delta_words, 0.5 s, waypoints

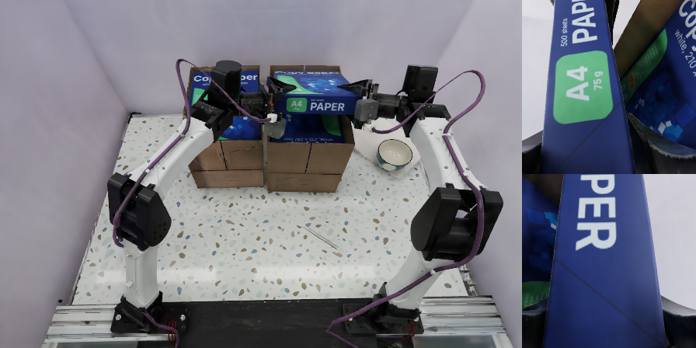R 196 530 574, -93 15 34, 2 -89 45, 48. L 69 521 561, 97 18 19, -11 93 -35, 53. Camera 851, -1 84 54, 100 2 0

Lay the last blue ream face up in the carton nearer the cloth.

R left 3 up 15 away 6 tipaway 2 ccw 1 close 41 L left 9 up 13 away 18 tipaway 1 ccw 3 tipright 2 close 46
